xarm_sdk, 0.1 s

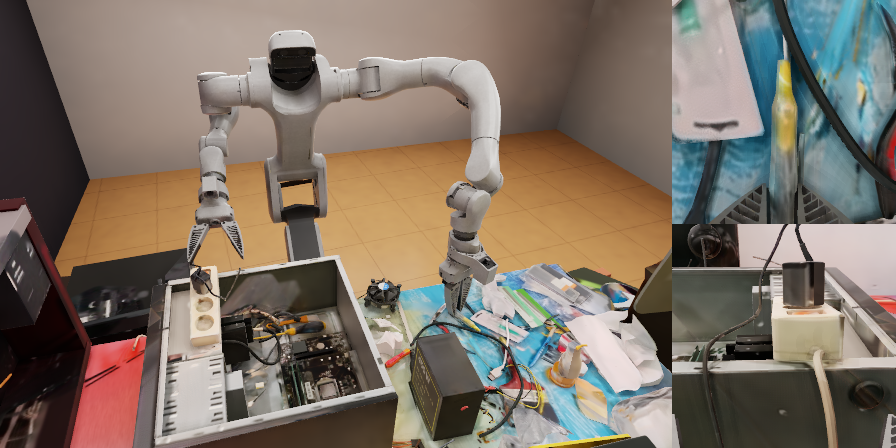R 216 -263 184, 94 -1 -35, -1 -100 0, 119. L 363 351 21, 7 3 -100, 39 -92 0, 15. Base. Camera 1148 -144 896, -81 17 -56, 20 98 0
right.set_servo_cartesian([215.7, -263.2, 183.8, 179.5, -69.6, 0.1])
right.set_gripper_position(840)
left.set_servo_cartesian([363.4, 351.2, 20.5, 180.0, -4.0, 22.8])
left.set_gripper_position(106)
base.move(0.0, 0.0, 0.0)

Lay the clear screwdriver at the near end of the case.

right.set_servo_cartesian([215.8, -263.3, 183.8, 179.5, -69.6, 0.1])
left.set_servo_cartesian([358.7, 349.7, 24.2, 180.1, -2.2, 22.6])
left.set_gripper_position(0)
